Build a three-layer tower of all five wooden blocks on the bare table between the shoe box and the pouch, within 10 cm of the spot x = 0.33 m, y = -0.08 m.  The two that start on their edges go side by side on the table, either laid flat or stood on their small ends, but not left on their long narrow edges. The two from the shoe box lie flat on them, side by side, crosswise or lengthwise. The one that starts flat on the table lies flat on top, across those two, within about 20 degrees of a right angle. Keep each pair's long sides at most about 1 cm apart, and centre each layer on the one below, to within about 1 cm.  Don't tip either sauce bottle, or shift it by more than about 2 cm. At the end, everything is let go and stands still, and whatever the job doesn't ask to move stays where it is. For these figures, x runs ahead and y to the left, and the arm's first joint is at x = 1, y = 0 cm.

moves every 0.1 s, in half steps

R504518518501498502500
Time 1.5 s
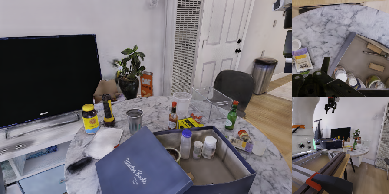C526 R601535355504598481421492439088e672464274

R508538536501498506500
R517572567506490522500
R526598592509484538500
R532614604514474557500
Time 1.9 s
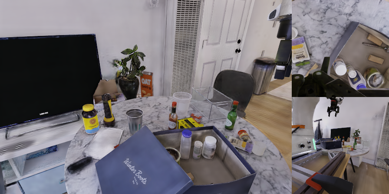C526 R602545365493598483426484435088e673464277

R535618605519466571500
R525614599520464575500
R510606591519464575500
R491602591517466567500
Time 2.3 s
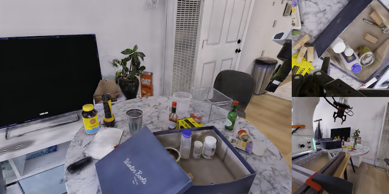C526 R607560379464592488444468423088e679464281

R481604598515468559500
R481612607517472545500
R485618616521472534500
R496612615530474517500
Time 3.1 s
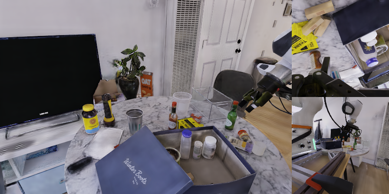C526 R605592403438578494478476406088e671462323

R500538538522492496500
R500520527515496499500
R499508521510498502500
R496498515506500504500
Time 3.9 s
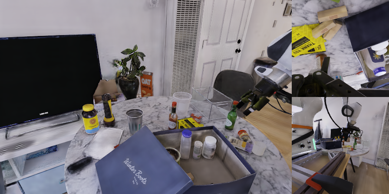C526 R605596407440580499480483403088e670463327

R495496507
R495498504
hold
hold
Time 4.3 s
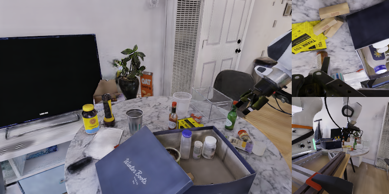C526 R605596407439579499480484403088e672464327

hold
hold
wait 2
R494502505
R486504509
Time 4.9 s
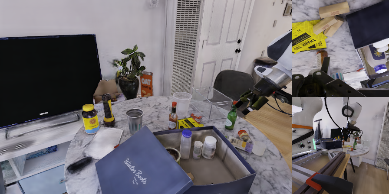C526 R604596408439579499481484403088e672464328

R466502516497504495500
R450498522494508492500
R434482520489520481500
R428468517484528472500
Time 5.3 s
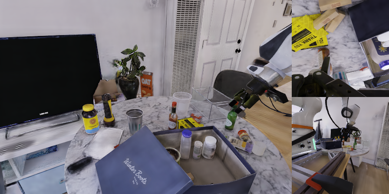C526 R596595410440580500476482405088e667464330

R440468513484538461500
R456474510483544451500
R473498509481550447500
R489520510479556443500
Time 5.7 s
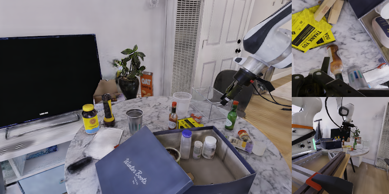C526 R584588413453588505454480413088e647460325

R504560518474558441500
R510588526470560437500
R510626540465560437500
R509658547460560435500
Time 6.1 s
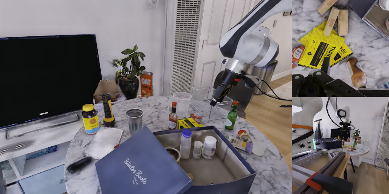C526 R580594417474596504429483431088e615465319

R506682546465556441500
R506696544470554446500
R509682533477544458500
R510662522484536468500
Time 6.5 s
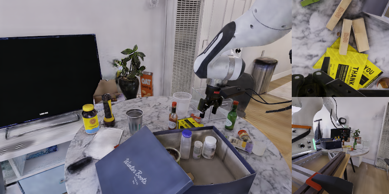C526 R578616423496600497413495450088e590485325

R515628513488526479500
R515602504489522487500
R517578498489516492500
R518566496490514494500
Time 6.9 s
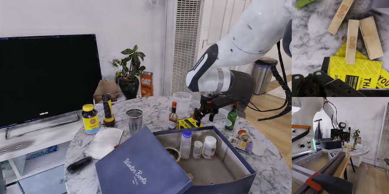C526 R577627425502600497410500456088e583496329

R519556493491512495500
R520552490492512497500
R522546490492510497500
R522542490492510497500
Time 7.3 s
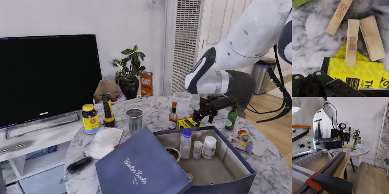C526 R577630426502600496410500457088e582498330

R522538490492510497500
R522536490492510497500
R522536490491508495500
R523536489491508495500
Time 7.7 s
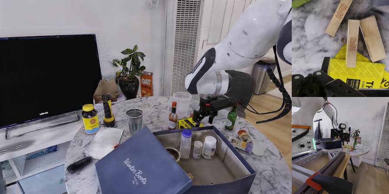C526 R577631426502600495409499458088e582498331

R522532490494508496500
R516522492494506496500
R506508495
hold
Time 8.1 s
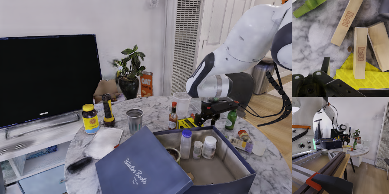C526 R580635425503600493408500461088e582500333

R496494495
R498494496
R502494495
R505494496
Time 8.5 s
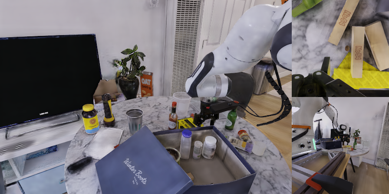C526 R579635425503600492408500461088e582500333

R503494496
R504494498
R502494499
R501494497
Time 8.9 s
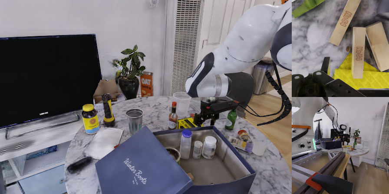C526 R579635425503600492408500460088e582500333

R501496497
R499496498
R498498496
R500498496
hold
hold
R503500496
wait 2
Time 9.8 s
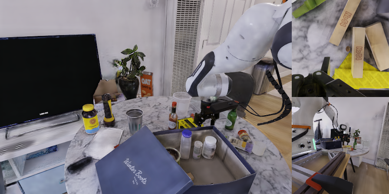C526 R579634425503600492408500461088e582500333

hold
hold
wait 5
R501504502502500499460
R503508501502500499460
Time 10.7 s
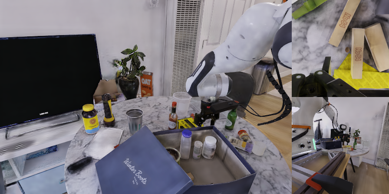C526 R579634424503600492408500461080e582500333

R504512500502500499460
R506514499502502499463
R503518501502502499473
R502520504503502501483
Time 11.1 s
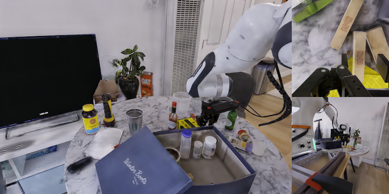C526 R580635423503600491408500461041e582500333

R500522504503502501493
R498524505
R499526507
R500528509
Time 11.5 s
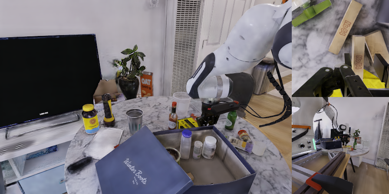C526 R580636422504599490408500461037e582500333

R501524511
R501522515
R499520516
R500520518505502502500
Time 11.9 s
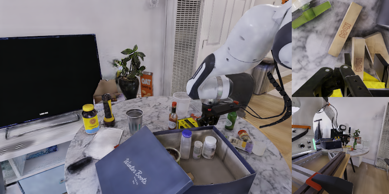C526 R581637421504599490408500461037e582500333

R500520518505502502500
R501518515
R499512512
R496508511
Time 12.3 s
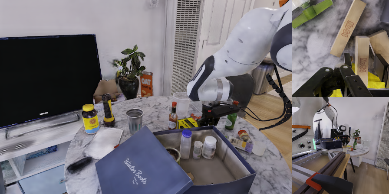C526 R581639423503600492407500463037e582501334

R495502507
R494500505
R496498502
hold
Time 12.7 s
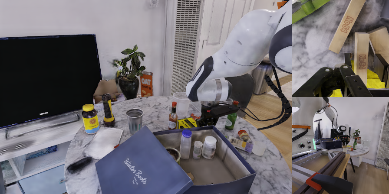C526 R580639424503600493408500462037e581502334

hold
hold
hold
R501498497500500500463
R501498497500500500463
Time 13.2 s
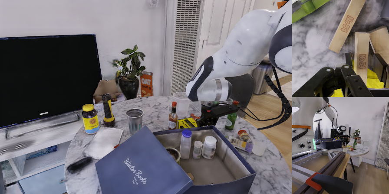C526 R580639424503600493408500462035e581502334

R501498497500500500466
R501498497500500500476
R501498497500500500485
R501496497500500500486
R501496497500500500486
R501496497
R503484496
R505474493
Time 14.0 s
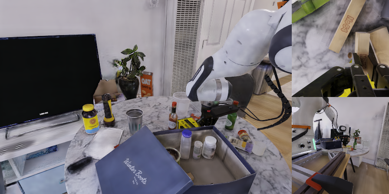C526 R580639424503600493408500462014e582501334

R512450488495496503490
R518428478490492503490
R537400453479482508490
R552382428468472513490
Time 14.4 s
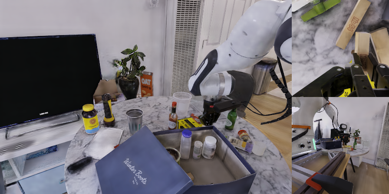C526 R583632423503599490410498456014e585496333

R566384397459464520490
R571392375453458527490
R571420348449452533490
R570442331448450539490
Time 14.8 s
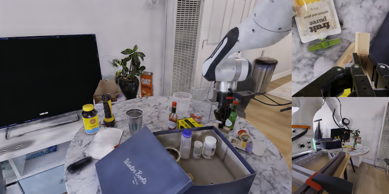C526 R592620411497596472420481442014e594484333

R564468320449448542490
R558486317450448544490
R549516330456450541490
R543540344460454537490
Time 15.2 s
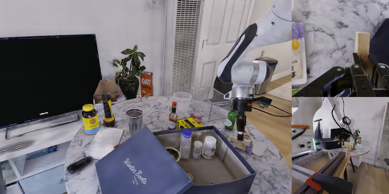C526 R603619383488583446448448432014e605477337

R532558373467462529490
R527568398472470525490
R520566431479478517490
R514562451483486510490
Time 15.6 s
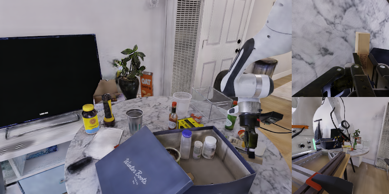C526 R606629368487574434467435432014e604481342

R510550471487492506490
R504540485491494504490
R501532497495498503490
R499526503
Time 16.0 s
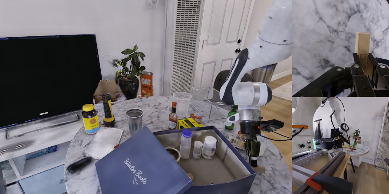C526 R607634364488572431472431433014e602486345

R500522504
R503518505
R503518505
R503518505
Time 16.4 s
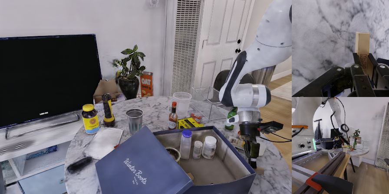C526 R607636364487571431472431433014e601487346

R503520505
R504520505
R504520505
R504522505
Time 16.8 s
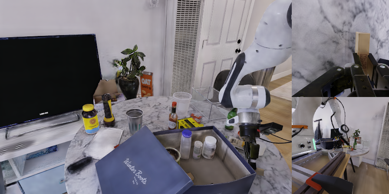C526 R607637364487571431472431434014e600488347

R505518506
R505516506
R505512506
R503512507
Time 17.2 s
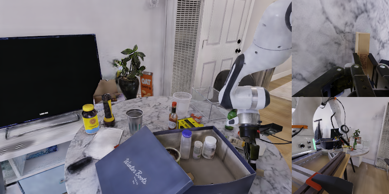C526 R607638364487571431472430434014e600489347

R503510507
R503510505
R502506504
R501504502
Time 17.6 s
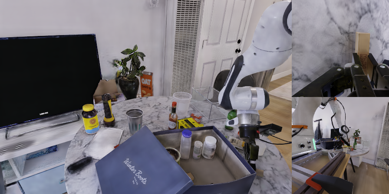C526 R608639364487571431471431434014e600490348

hold
hold
hold
hold
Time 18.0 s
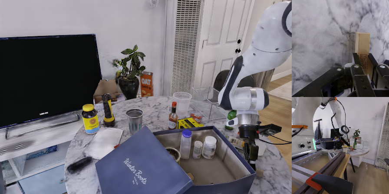C526 R608640365488571431471431434014e600491349

R499496498499500498514
R499496498499500498509
R499496498498500501509
R499496498
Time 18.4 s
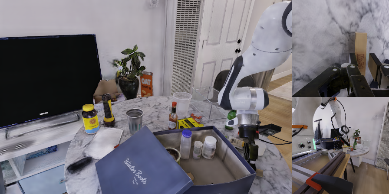C526 R608640365488571431471431434023e600491349

R502492504
R502488508
R503480516
R506472522
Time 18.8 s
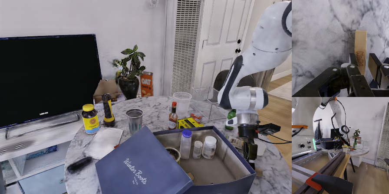C526 R607640366487572431471431434023e600491349

R509460527
R512450530
R511448528
R510448526
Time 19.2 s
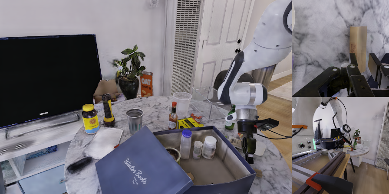C526 R608636371487572432471432433023e601490349

R507458514
R507468505
R507476497
R507480492
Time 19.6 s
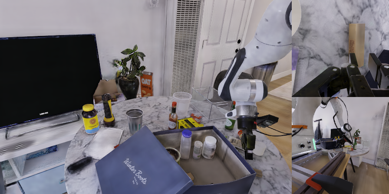C526 R608634373487572432471432433023e603488349

R507482492
R505482493
R505484496
R502486499
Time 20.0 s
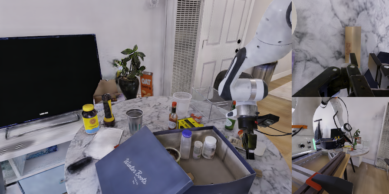C526 R609632372487571430471430434023e603488349

R500492500
R500496500
hold
hold
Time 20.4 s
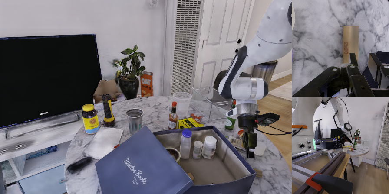C526 R609631372487570430471430435023e604487349

hold
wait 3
R504492503502500499540
R505482506502500499540
R505464520504500503540
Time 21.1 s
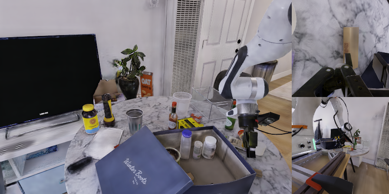C526 R610631373488571430471430434040e604487349

R503448534508500507540
R502434564521500521540
R500426589532498534534
R498436607548496544524
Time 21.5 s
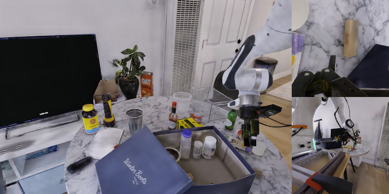C526 R610624380484574435475433430073e608482347

R498452621562496550514
R487480620573498554505
R477500609579500553500
R465522594579500549500
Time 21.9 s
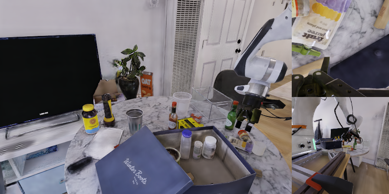C526 R609618401461585464492458410088e619474345

R459538582577500541500
R450558566568498530500
R446574555559498521500
R448586540544498512500
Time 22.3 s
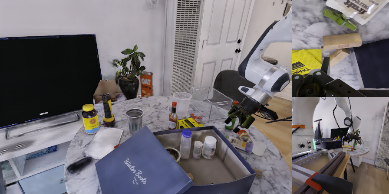C526 R601622410445583490495485401088e621474346

R454596529531498505500
R467592523520498499500
R476582523515498495500
R485568525511498495500
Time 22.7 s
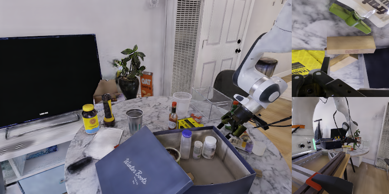C526 R592633412441581498496495400088e616481351

R491558522510500493500
R496548520508500494500
R500544518508500494500
R503536516508500494500
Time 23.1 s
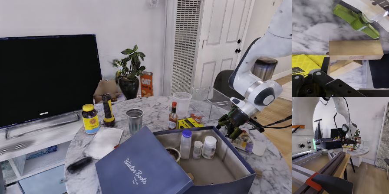C526 R590636413441581499497496400088e614484353

R507532514508500494500
R511528513508502494500
R511526510508502494500
R511526510506500495500
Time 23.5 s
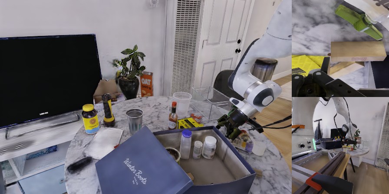C526 R590637413441581500496497400088e614485354

R511524508506500495500
R510522506505500496500
R505516506
R502510504
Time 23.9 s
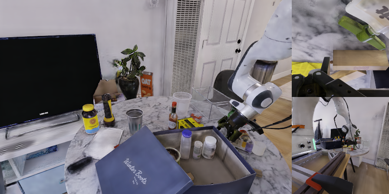C526 R591640414443582501496499400088e613486355

R499502503
hold
R500496500
R500496500
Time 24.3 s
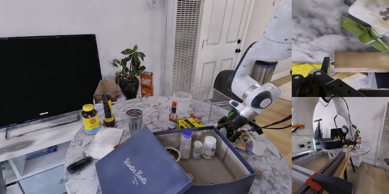C526 R591641415443582502496500400088e613487355

R502496499
R502496499
R500496500
R499496498
R499496498
R499496498
R499496498
R499496498
R499496498
R499496498
R499496498
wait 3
R501500497
R502500495
R496502497
R494506501
R491508500501498502500
R489510501
R487512500
R487516500
